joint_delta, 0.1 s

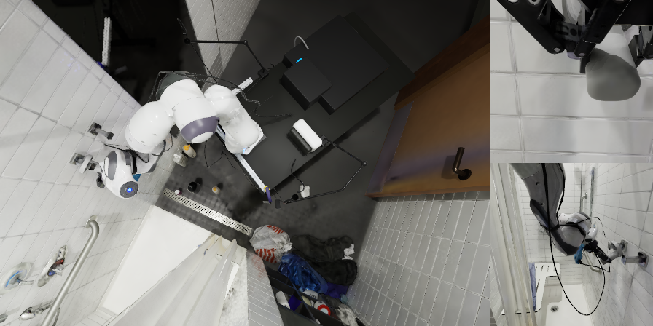R joints -3 13 -13 -124 -81 146 116, 601 -251 678, 33 -70 -64, -90 -43 1, 39. Camera 199 300 1770, -11 -13 -98, -77 64 0

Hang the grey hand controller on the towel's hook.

R500500500500500500500468
